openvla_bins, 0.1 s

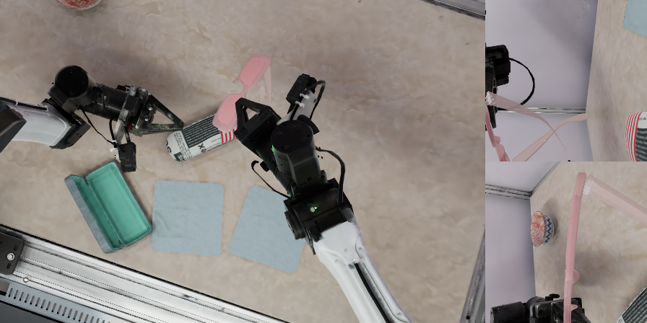R 2 -90 933, -48 -66 57, 48 35 81, 3. L -120 -67 1029, 95 31 -4, -2 20 98, 0. Camera 1125, 0 -14 -99

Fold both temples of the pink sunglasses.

124 130 131 136 111 124 0 128 128 128 127 127 128 0
